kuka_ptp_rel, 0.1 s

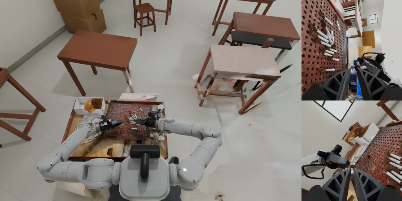R joints -15 -47 -24 -97 121 -3 27, 403 85 177, 21 97 -15, 56 -24 -79, 6. L joints 76 -15 -47 -93 -125 43 -31, 399 194 165, 37 -90 -24, 0 -25 97, 21. Camera -129 -11 1255, 56 -1 -83, 1 -100 2

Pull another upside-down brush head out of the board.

R: PTP_REL {A1 2.84, A2 1.13, A3 -0.37, A4 -1.91, A5 0.48, A6 3.40, A7 -3.95}
R: GRIP(0.0)
L: PTP_REL {A1 -0.92, A2 1.32, A3 -0.35, A4 -1.01, A5 0.26, A6 -0.08, A7 3.10}
L: GRIP(22.0)
